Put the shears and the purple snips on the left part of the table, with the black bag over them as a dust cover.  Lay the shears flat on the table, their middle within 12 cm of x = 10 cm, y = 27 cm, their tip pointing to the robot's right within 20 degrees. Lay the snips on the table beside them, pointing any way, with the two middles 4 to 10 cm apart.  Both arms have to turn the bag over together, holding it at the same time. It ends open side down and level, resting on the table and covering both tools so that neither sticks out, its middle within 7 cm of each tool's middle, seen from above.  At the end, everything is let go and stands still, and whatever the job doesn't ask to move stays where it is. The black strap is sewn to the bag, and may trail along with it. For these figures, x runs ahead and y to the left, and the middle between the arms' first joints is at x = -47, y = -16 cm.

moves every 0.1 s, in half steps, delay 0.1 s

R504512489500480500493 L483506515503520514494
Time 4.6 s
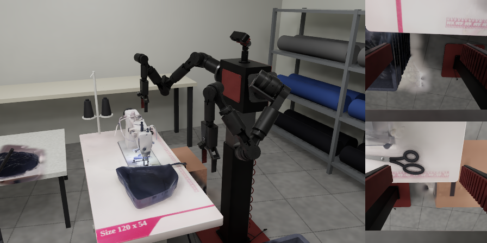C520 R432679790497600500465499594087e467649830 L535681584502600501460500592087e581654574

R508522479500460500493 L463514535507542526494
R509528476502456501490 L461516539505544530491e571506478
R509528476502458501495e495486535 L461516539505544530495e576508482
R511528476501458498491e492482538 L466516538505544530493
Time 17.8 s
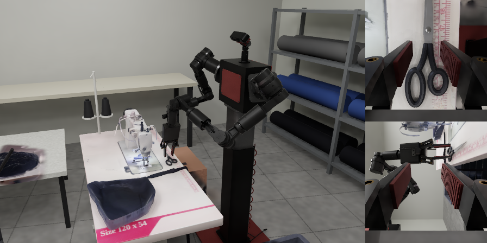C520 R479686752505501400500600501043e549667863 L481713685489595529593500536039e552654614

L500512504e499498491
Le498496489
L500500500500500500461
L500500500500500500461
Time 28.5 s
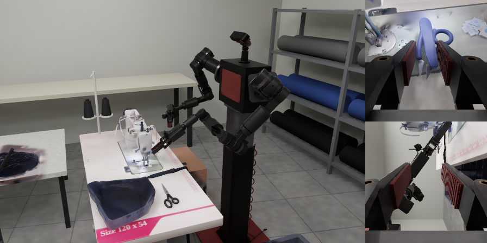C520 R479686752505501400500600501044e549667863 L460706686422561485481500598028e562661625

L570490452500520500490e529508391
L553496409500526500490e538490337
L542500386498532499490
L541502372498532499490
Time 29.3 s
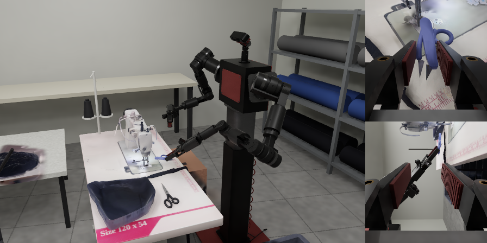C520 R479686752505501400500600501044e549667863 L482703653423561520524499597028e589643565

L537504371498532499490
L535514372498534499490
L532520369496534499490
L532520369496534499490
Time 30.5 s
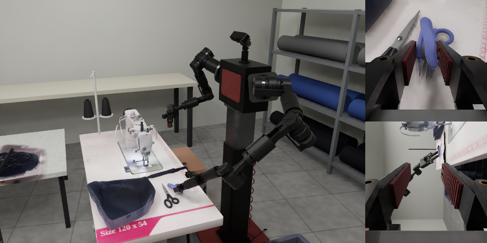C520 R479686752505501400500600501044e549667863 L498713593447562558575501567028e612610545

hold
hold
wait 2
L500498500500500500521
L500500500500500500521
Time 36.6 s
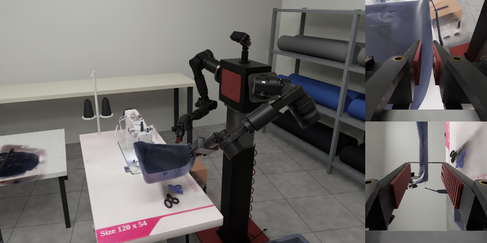C520 R496677666489501401500600501044e552675823 L519672605474560575596522516013e613580543

R504494484 L518496503
hold
hold
hold
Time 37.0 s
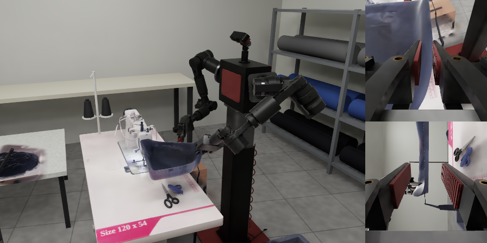C520 R497675661489500401500600500044e552675819 L524670606476561576597520514013e614573545

hold
hold
hold
hold
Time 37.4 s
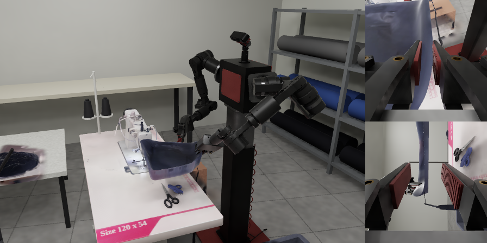C520 R497675661489500401500600500044e552675818 L524670606476561576597520514013e614573545

hold
R493500474
R487502446500498500500
R486498437e441506460
R487496439498498499500e434506466
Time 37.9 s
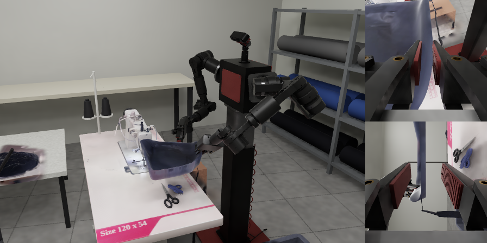C520 R495677654489500401500600500044e548675813 L524670606476561576597520514012e614573545

R493498446
R495498453
R497498464e465498480
R498496471e459500490
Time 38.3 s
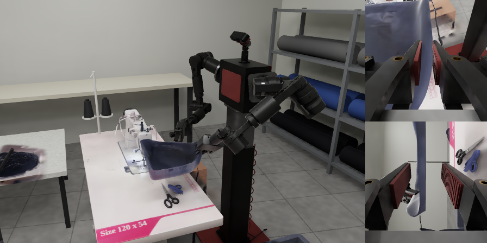C520 R493676644490500401500600500044e540675806 L524670606476561576597520514012e614573545

R501498486
R502498494
R500500500500500500460
R500500500500500500460
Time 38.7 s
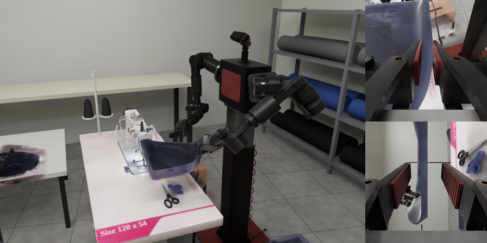C520 R493676641490500401500600500038e536675805 L524670606476561576597520514012e614573545

R500500500500500500468
R500500500500500500488
R500502500500500500493
R500500500500498500493
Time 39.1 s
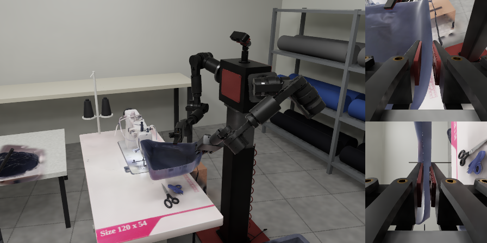C520 R493676641490499401500600499008e536675805 L524670606476561576597521514012e614573545

R500500500500500500493
hold
hold
hold
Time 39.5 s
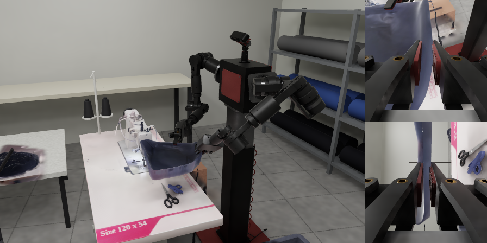C520 R493676641490499401500600499008e535675805 L524670607476561576597521514012e614573545

hold
R503490503499500508493 L506498502499500508490
R507478505498500516493 L509494505496500516490
R508474507496500520493e491502512 L515494506495500518490
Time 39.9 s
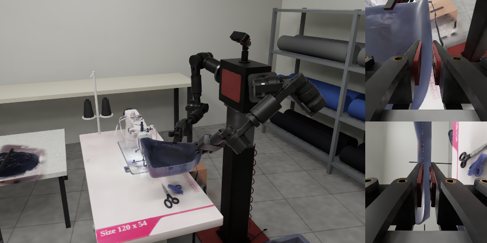C520 R493674641490498401495600499008e535675805 L524670607473560575596526513012e613568546

R508472507495500524493e488502515 L517496507495500519490
R510468508495498524493 L519496507496498522490
R510466508494498526493 L519496507496496522490
R512464509493500529493 L516492508494498526490
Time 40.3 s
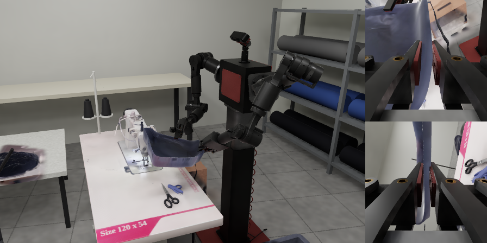C520 R495668643491493401476597496008e535676807 L526668609463557573589544511012e606551553

R511462511493500529493 L512490509494498528490
R511460511492500531493e490502513 L506488511494498532490
R511460511493500536493e483502515 L508490512496498533490
R514460514493500536493 L505490510495498535490
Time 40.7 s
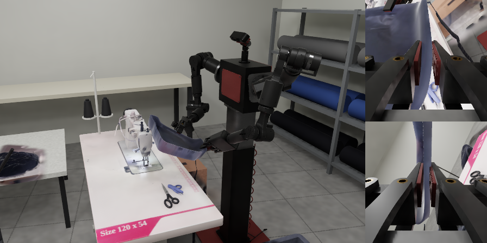C520 R497660645494486401453588491008e537676808 L528666611450550570576565507012e604546556

R512458513492500538493 L504490512494498536490
R515458512492500538493e486502509 L499490513496498537490
R515458512491500539493e476502512 L498490510496498539490
R514460514492500542493 L496488511495498541490
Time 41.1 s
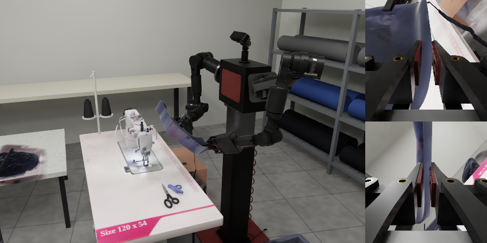C520 R501651647499479402430570486008e535676810 L529664612437538568553585502012e607552553

R514458514492500542493 L493488512495498541490
R514458514490500543493 L489488511494500543490
R516460515490500543493 L487488510496500543490
R516462515492500544493e460500510 L485486511496500543490
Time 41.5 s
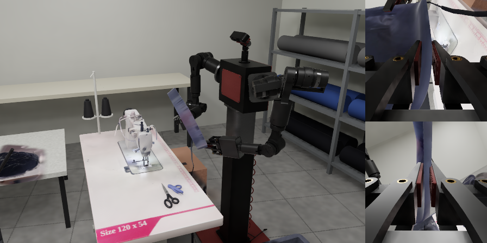C520 R504643650506474404411542483008e532676810 L526662614428520566523597496012e610565548

R516464515492498544493e450500513 L483484511495500545490
R516466515491498546493 L481482510495500545490
R516466515491500546493 L480484512495500545490e531598491
R516468515491500546493 L477480510493500546490e531600497
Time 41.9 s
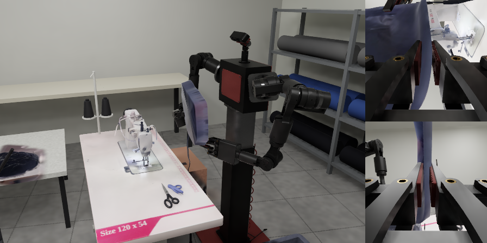C520 R507635653516471406402508481008e524676812 L522658616425498566488599489012e613584544

R516470515491500546493 L479478509493500546490
R514472514491500546493 L477476508493500546490
R514474514491500546493e455492504 L475476510493500546490
R514476514491500546493 L475472510493502546490
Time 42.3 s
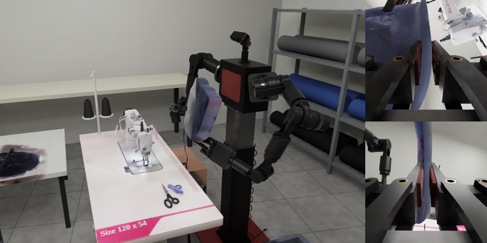C520 R511630657526472408406472481008e518675812 L517654617429477567455588483012e616603544

R516478513491500546493 L476470508493502545490
R514480514492500544493 L477470508493500545490
R514482514492500544493 L479470511493502545490
R513486511492500544493 L479470509492502544490
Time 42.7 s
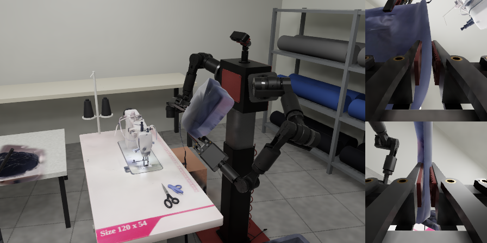C520 R514625659535476409421441485008e509673813 L512648618441459570428566478012e611619548

R513486511492500542493 L479468509492502542490e466562527
R512488513493500540493e474492494 L484468509493502540490e463558529
R512490513493498540493e477492493 L486468509493500540490
R509492510494500538493 L486470509494502538490
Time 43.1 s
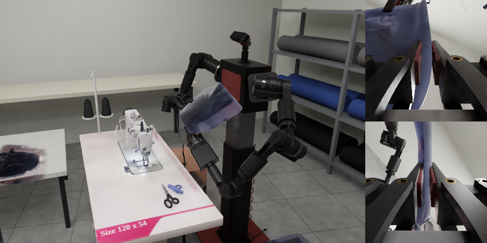C520 R516623662542483411444418489008e502671813 L508641620456448573411539474012e604631553

R507492509493500536493 L486470508494502536490
R509494510493500534493 L490472509495502535490
R509496510494500532493 L492472510494502532490
R509496510495500530493 L493472508495502530490
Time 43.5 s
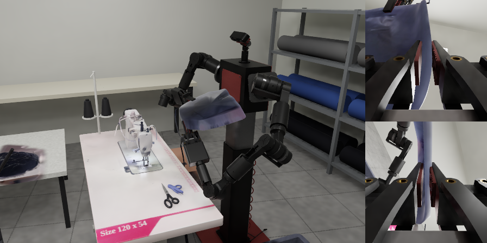C520 R518621664546490412468406494008e497669813 L506635621472441576404512473012e593637558

R507496509495500528493 L495474509495502528490
R506498507494500526493 L496478509494502526490
R506500507494500526493 L497478507495502524490
R506500507496500522493 L498482506496502522490
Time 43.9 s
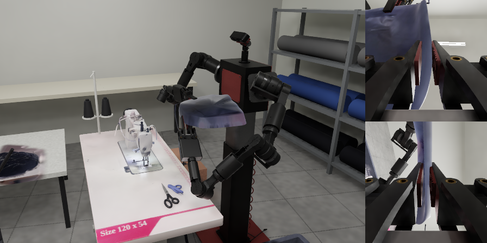C520 R520621666547496412488401498008e492666813 L505629622485440578404490473012e584639562

R504498506496500520493 L500484506495502519490
R503498503498500510493 L500490504496502509490
hold
hold
